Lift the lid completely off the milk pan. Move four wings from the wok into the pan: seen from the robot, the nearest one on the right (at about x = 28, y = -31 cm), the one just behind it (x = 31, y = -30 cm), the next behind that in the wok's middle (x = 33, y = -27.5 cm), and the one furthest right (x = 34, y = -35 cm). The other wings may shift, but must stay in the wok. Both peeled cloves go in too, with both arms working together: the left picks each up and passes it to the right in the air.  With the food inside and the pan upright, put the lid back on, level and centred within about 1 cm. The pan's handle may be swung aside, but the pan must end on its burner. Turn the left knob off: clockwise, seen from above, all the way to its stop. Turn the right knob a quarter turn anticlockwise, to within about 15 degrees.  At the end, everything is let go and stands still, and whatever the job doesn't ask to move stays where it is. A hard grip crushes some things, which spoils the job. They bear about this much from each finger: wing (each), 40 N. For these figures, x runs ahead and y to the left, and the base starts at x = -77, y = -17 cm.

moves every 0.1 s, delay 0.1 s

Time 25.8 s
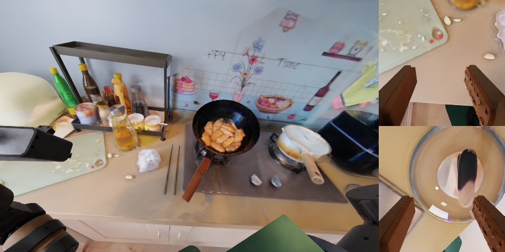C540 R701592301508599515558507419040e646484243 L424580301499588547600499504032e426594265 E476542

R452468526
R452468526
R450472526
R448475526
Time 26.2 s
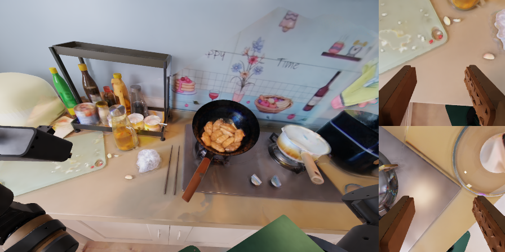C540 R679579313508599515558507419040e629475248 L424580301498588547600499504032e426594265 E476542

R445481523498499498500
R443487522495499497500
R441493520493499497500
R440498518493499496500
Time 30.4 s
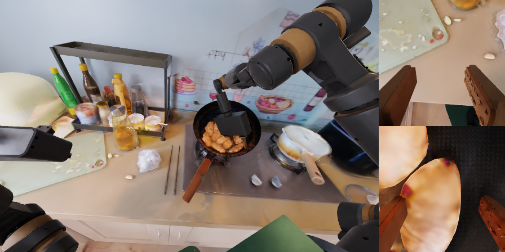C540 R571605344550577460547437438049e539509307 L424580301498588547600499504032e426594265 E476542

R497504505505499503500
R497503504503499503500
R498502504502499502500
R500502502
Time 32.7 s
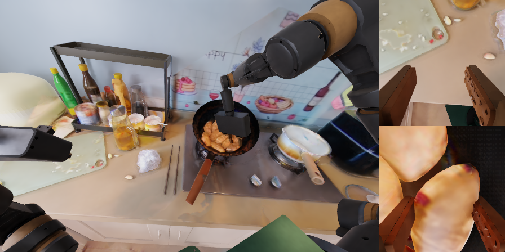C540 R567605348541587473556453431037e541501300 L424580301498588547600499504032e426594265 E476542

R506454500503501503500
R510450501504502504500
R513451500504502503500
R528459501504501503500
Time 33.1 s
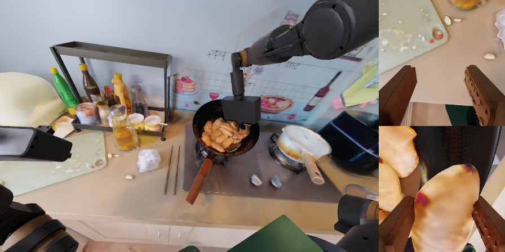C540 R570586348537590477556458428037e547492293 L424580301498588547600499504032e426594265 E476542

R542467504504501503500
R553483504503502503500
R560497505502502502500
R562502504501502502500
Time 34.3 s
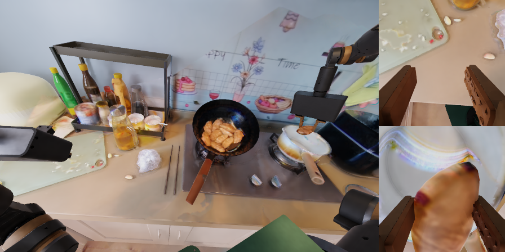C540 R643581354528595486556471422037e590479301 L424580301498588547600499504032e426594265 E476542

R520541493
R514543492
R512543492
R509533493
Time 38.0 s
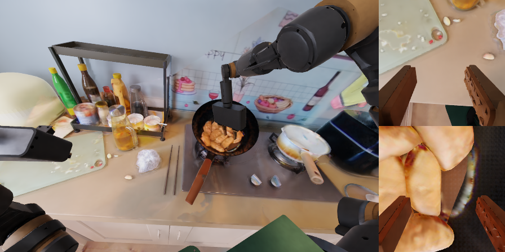C540 R560601354533593482555465424045e542498298 L424580301498588547600499504032e426594265 E476542

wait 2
R501510500499496503500
R502520499499492505500
R503518497499496503500
R503513497
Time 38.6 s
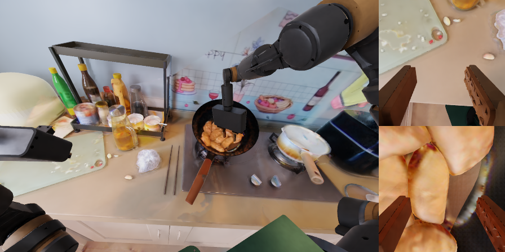C540 R561605354531594484561467428045e543498299 L424580301498588547600499504032e426594265 E476542

R503510499
R502508499
R503503496499500498500
R505499494497500497500
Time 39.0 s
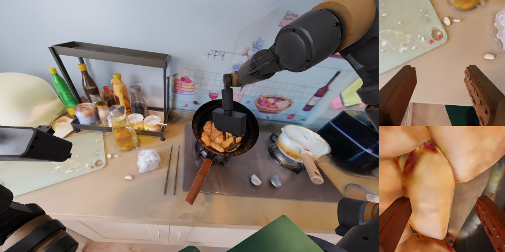C540 R562609354531594484561467428044e543499301 L424580301498588547600499504032e426594265 E476542

R505498494495500496500
R506498494495501495500
R503500497498501498500
R499502500500500501500
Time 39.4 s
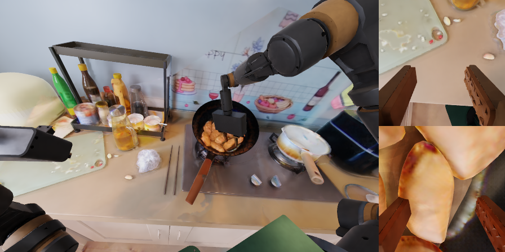C540 R564609351536591477559460430044e542501302 L424580301498588547600499504032e426594265 E476542

R497503501501500503500
R496504503502500504500
R497504502502500503500
R498503501502500502500
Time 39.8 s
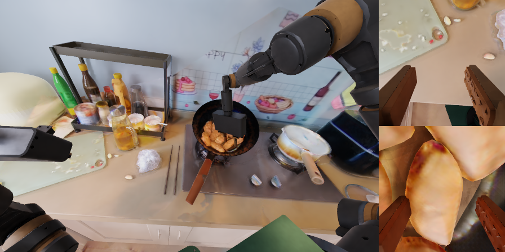C540 R563611352532592480560463429044e543501302 L424580301498588547600499504032e426594265 E476542

R499502500
hold
R500502500502499502495
R499503501503499504495
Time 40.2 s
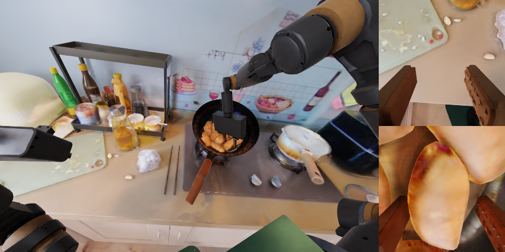C540 R563612352530594482561466428042e543500301 L424580301498588547600499504032e426594265 E476542

R499501501502500503492
R499500501502500502494
R498501501501500501492
R498501501501500501494
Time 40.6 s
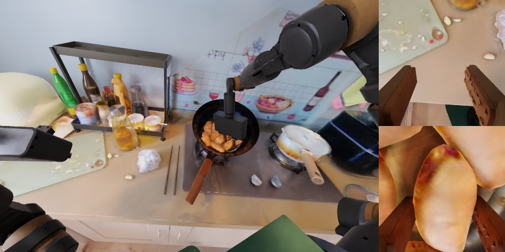C540 R563612352527595485562470428034e544498301 L424580301498588547600499504032e426594265 E476542

R499500501501500501490
R500500500500500500490
R500500500500500500490
R500500500500500500495
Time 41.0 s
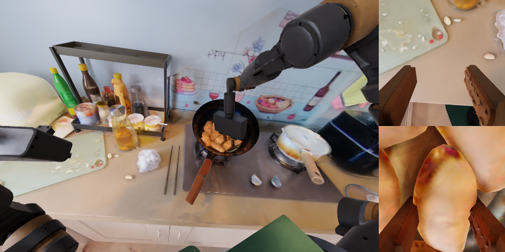C540 R562612353527595485563471427030e544498300 L424580301498588547600499504032e426594265 E476542

R500500500500500500495
R500500500500500500495
R500500499500500500505
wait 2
R499496501
R498493501
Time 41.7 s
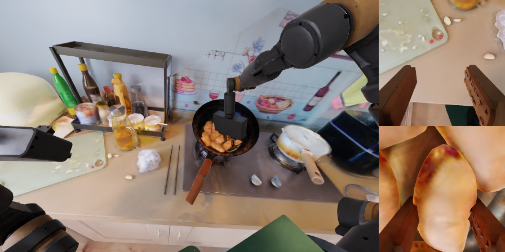C540 R562612352526595485563471427030e545497300 L424580301498588547600499504032e426594265 E476542

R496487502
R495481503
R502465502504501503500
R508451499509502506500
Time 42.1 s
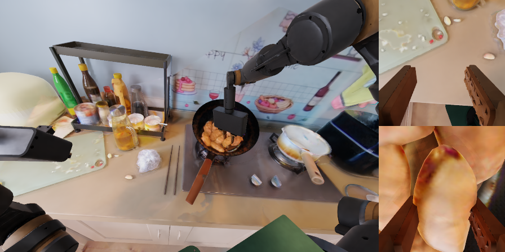C540 R560605353525596486563473427029e546495297 L424580301498588547600499504032e426594265 E476542

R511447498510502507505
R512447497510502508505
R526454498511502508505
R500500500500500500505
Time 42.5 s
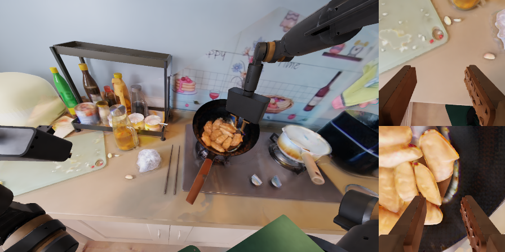C540 R567583352515599500563491423023e554482283 L424580301498588547600499504032e426594265 E476542

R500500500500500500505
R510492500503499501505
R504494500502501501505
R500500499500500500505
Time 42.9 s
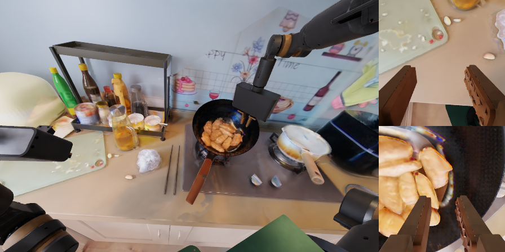C540 R569580353514599503563494422015e557479279 L424580301498588547600500504032e426594265 E476542

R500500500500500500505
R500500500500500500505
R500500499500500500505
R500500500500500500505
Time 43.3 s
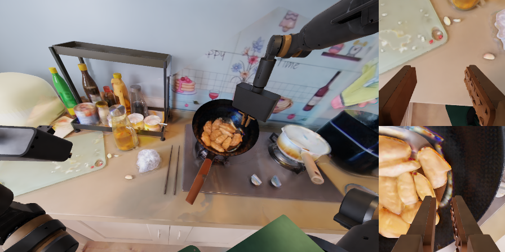C540 R569580353514599503563493422009e557479279 L424580301498588547600500504032e426594265 E476542

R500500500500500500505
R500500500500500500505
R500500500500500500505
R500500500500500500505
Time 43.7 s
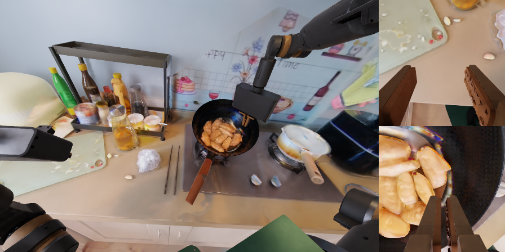C540 R569580353514599503563493422001e557479279 L424580301498588547600500504032e426594265 E476542

R500500500500500500505
hold
hold
R492510500493494499514
R484519500487488497514
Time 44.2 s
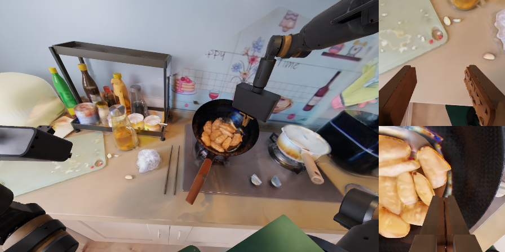C540 R568582353514599499565490425006e556481283 L424580301498588547600500504032e426594265 E476542

R482523501486487496522
R482523501486487496514
R483523501486487496520
R484524501486487496514
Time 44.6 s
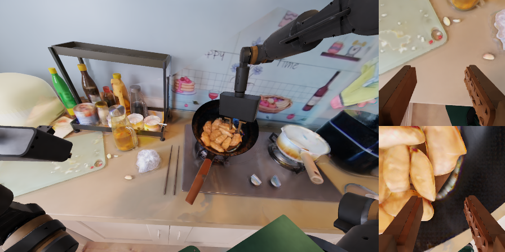C540 R560591353522596481578471444036e553488295 L424580301498588547600500504032e426594265 E476542

R493525498491493498508
R501527495497498499500
R501515496
R500503499
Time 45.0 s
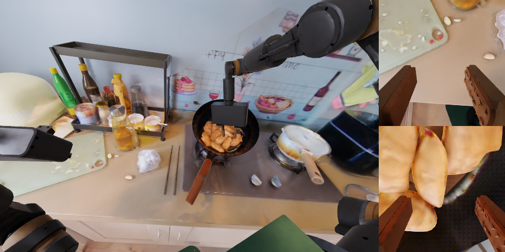C540 R558600352526593475581465452044e550495303 L424580301498588547600500504032e426594265 E476542

hold
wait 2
R502510498500501501500
R504519496501502501500
R504517495
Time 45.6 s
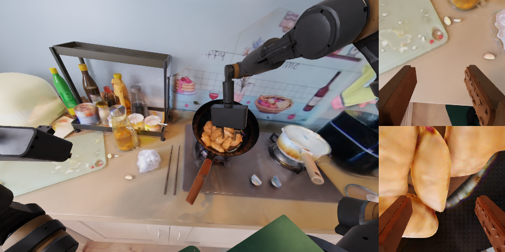C540 R559603352525594476581466452044e550495303 L424580301498588547600500504032e426594265 E476542

R503513496
R502510497
R502509498
R503505498499500498500
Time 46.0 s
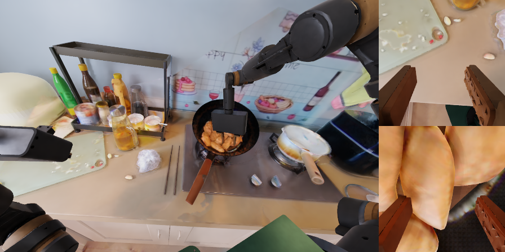C540 R560609350525594476580466451044e549496304 L424580301498588547600500504032e426594265 E476542

R504500497498500497500
R503499497498500497500
R504500498498500497500
R501502500500500500500
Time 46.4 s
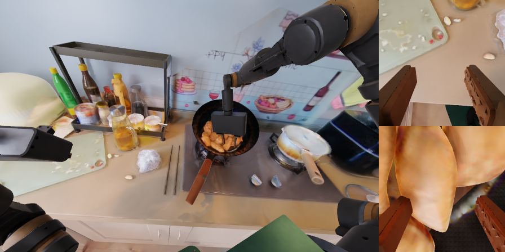C540 R561609349528592473579462452044e548498305 L424580301498588547600500504032e426594265 E476542

R498504501501500502500
R496504501502500503500
R496504502502500504500
R498503501
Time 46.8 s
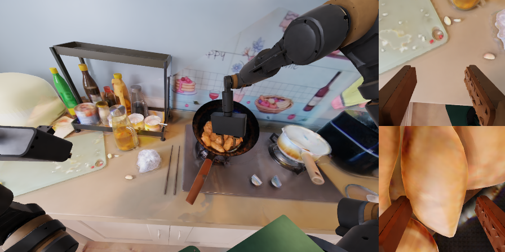C540 R561611349525593475580465451044e549497305 L424580301498588547600500504032e426594265 E476542

R498502501501501501500
R499503501502501503500
R500503500503500504500
R500502499502500503495
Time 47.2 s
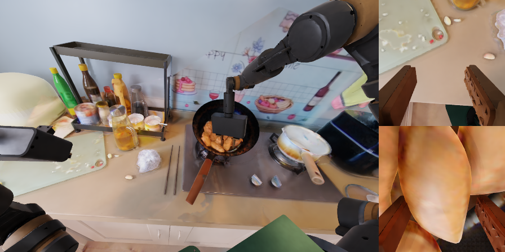C540 R560612350522595477581469450044e550497305 L424580301498588547600500504032e426594265 E476542

R499501499500500501495
R499500500500500500490
R499500501500500500490
R500500501500500500490
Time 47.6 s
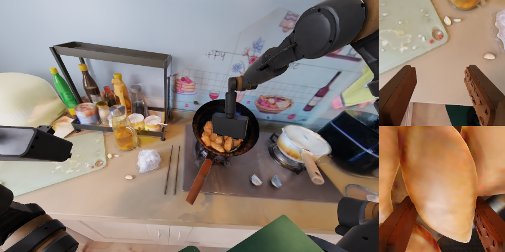C540 R560612349520595478582471450034e551495304 L424580301498588547600500504032e426594265 E476542

R500501501500500500490
R500501500500500500491
R500500500500500500493
R500500500500500500495
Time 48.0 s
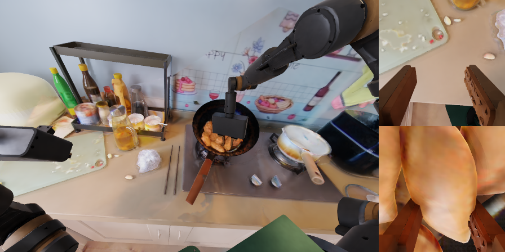C540 R560612350520596478582471450027e551495305 L424580301498588547600500504032e426594265 E476542

R500500500500500500495
R500500500500500500505
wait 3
R499497500
R498494501
R497487503
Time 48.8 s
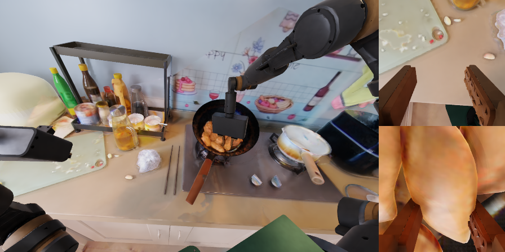C540 R560612350520595478582471450027e551495304 L424580301498588547600500504032e426594265 E476542

R496481505
R503465503505504503500
R510451500510507506500
R513447499512508506500
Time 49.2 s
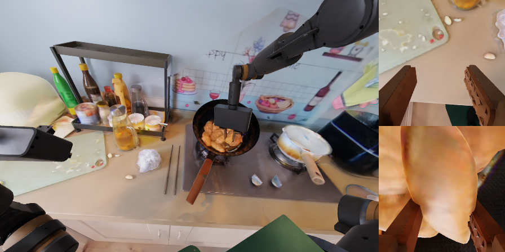C540 R560600350516597482581476446027e554489298 L424580301498588547600500504032e426594265 E476542

R514447499512509506500
R527453500512509506500
R540460501513508506500
R554478500510507506500
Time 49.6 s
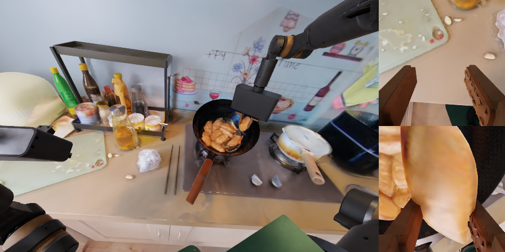C540 R570579350506600499574495432027e565476281 L424580301498588547600499504032e426594265 E476542

R564494500508506505500
R567501500507506504500
R567502500507506504500
R566503500507505504500
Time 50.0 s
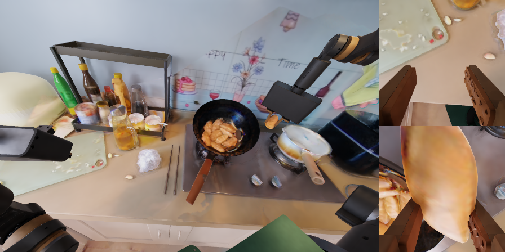C540 R601576351500599513566510426027e587470274 L424580301498588547600500504032e426594265 E476542

R566503500506505504500
R567504500506506504500
R567504501507506505500
R562511503507505505500
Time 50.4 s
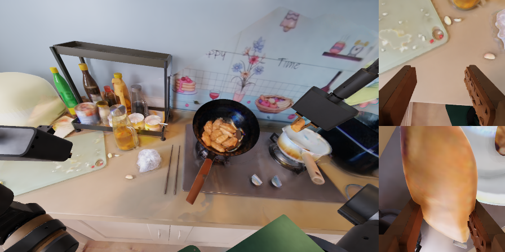C541 R627577351497597522561520423027e607469271 L424580301498588547600500504032e426594265 E476542

R559518506507505504500
R534532509504503503500
R510544513
R499548513
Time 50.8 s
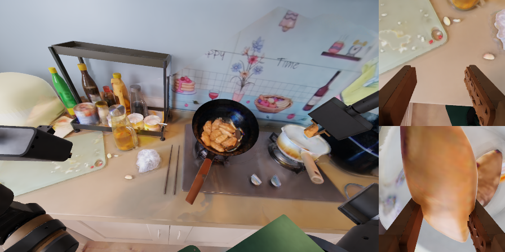C541 R648588355494595531556529422027e628475273 L424580301498588547600500504032e426594265 E476542

R496548514
R496538510
R497528506
R498514503
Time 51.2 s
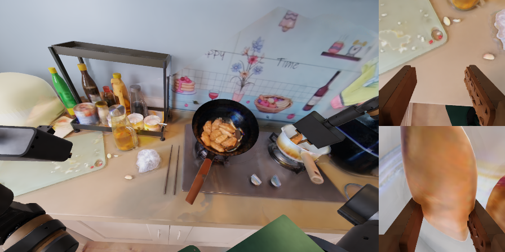C540 R647605360494595530556529422026e637481284 L424580301498588547600500504032e426594265 E476542

R499504501
hold
hold
hold
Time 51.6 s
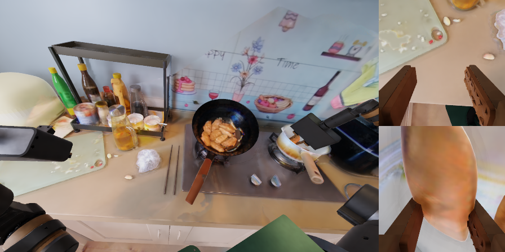C540 R646608360493595530556528422026e639483286 L424580301498588547600500504032e426594265 E476542

hold
R500499500500500500514
R500498499500500500512
R500496498500500500505
R500493498
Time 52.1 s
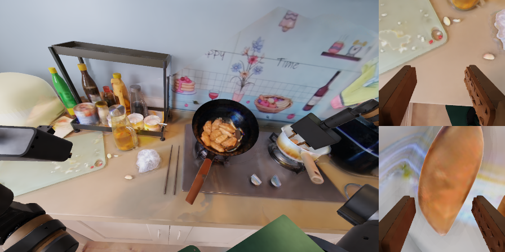C540 R646607360494595530556528422039e638482285 L424580301498588547600500504032e426594265 E476542

R502472492
R503452486
R501446486
R497446485
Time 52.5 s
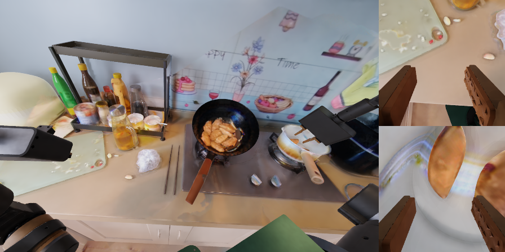C541 R646593355493595529556528422039e630477278 L424580301498588547600500504032e426594265 E476542

R473460490496500495500
R451475495491499492500
R440487498490497491507
R438494501491498491507
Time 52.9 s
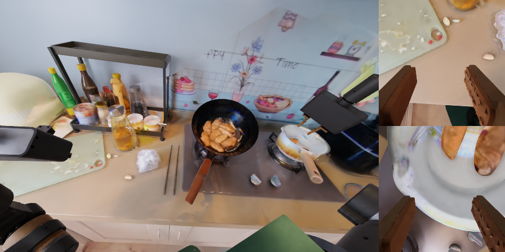C540 R632578352500598521558518420041e608470273 L424580301498588547600500504032e426594265 E476542

R437496500490498491507
R437496500490498491500
R437496501491498492505
R437496501490498492500
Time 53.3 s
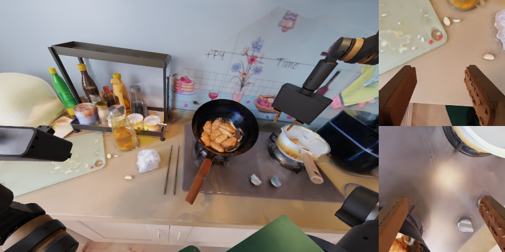C540 R604576352511599506560498420051e578472279 L424580301498588547600500504032e426594265 E476542

R437497501490498491505
R437498502491497491500
R446512502491497491500
R456527503492497490500
